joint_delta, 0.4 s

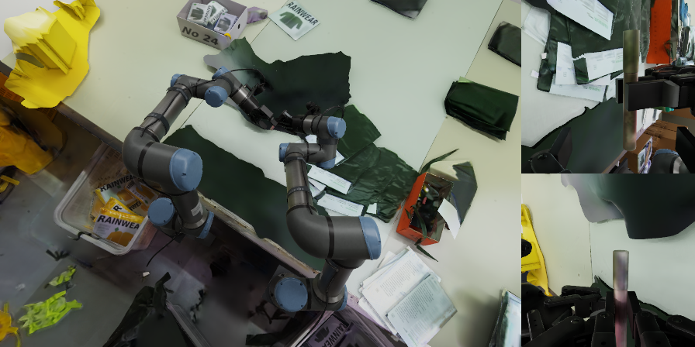R joints -60 -114 -96 -24 132 47, 588 92 267, 4 80 -60, -4 -60 -80, 14. L joints -74 -103 -98 -96 38 31, 551 105 263, -5 -84 -54, -3 -54 84, 88. Camera 14 -164 1334, 29 17 -94, 52 -86 0

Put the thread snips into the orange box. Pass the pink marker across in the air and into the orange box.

R499505502494501498487 L500500500500500500499
